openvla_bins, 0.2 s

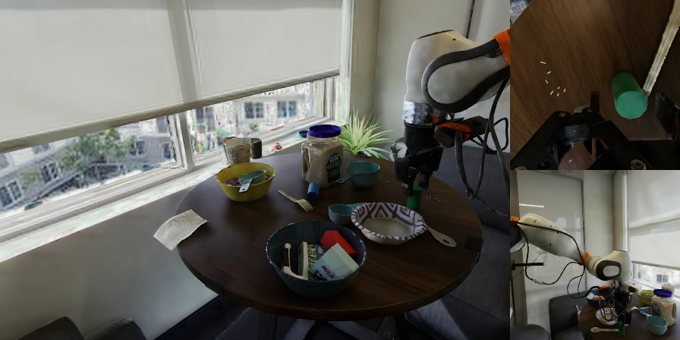R 391 46 736, 10 92 38, -87 27 -42, 57. Camera 412, -8 -92 -38

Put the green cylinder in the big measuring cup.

128 129 128 128 128 128 166
